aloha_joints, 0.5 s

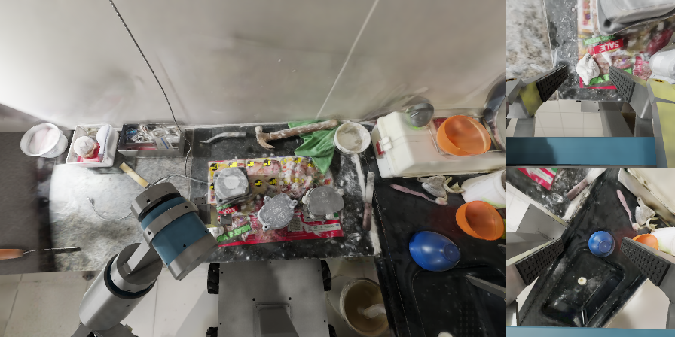R joints 142 -47 -93 -117 71 141 1, 337 -409 191, 22 5 -97, 58 -81 9, 92. L joints -120 -95 132 -99 -20 123 -55, 441 213 63, 0 -1 -100, 8 -100 1, 71. Camera 390 92 683, 34 -1 -94, -2 -100 0
[-2.092, -1.658, 2.297, -1.727, -0.343, 2.150, -0.956, 0.76, 2.470, -0.826, -1.627, -2.041, 1.235, 2.454, 0.026, 0.99]

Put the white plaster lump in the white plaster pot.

[-2.079, -1.639, 2.324, -1.707, -0.347, 2.103, -0.968, 0.75, 2.474, -0.821, -1.625, -2.035, 1.236, 2.453, 0.019, 0.99]
